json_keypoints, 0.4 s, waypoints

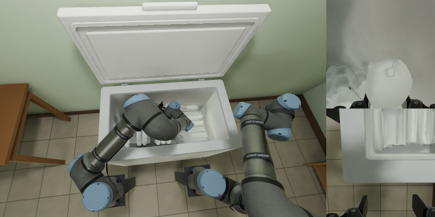R 280 -569 851, 0 0 -100, 100 0 0, 64. L 580 -199 483, 61 -40 -69, 55 -41 73, 45. Camera 78 1 1688, 38 -9 -92, -11 -99 5
{"right": {"points": [280.6, -569.2, 970.6, 238.1, -568.8, 850.6, 322.6, -568.8, 850.5]}, "left": {"points": [507.1, -151.0, 565.3, 597.8, -212.5, 506.6, 562.0, -185.7, 459.3]}}

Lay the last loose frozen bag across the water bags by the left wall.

{"right": {"points": [280.6, -569.2, 970.5, 238.1, -568.8, 850.5, 322.6, -568.8, 850.4]}, "left": {"points": [504.7, -173.5, 626.6, 584.1, -204.0, 541.1, 569.6, -190.9, 526.5]}}
